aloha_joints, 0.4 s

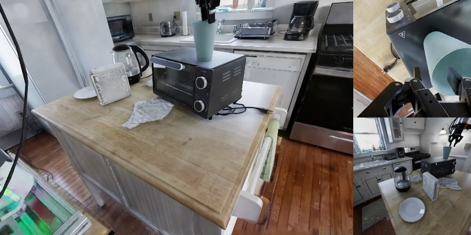R joints -10 17 -25 -87 13 113 5, 609 -339 349, 21 -3 -98, 64 76 12, 42. Camera 30 -583 391, 69 47 -55, 52 -85 -8
[-0.166, 0.294, -0.435, -1.521, 0.228, 1.976, 0.080, 0.48]

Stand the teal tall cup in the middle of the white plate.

[-0.165, 0.301, -0.431, -1.576, 0.250, 2.063, 0.056, 0.43]
